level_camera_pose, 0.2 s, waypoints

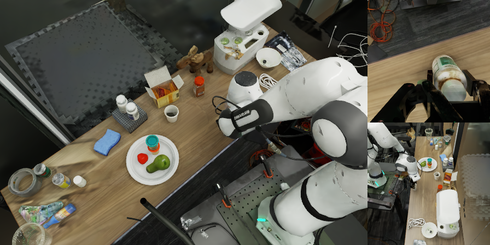R 188 991 488, 0 100 -1, -92 0 -40, 44. Camera 1046, 0 89 46, 100 1 0
R547748372500600499408500460044

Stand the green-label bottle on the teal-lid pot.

R547747372500600499408500460004
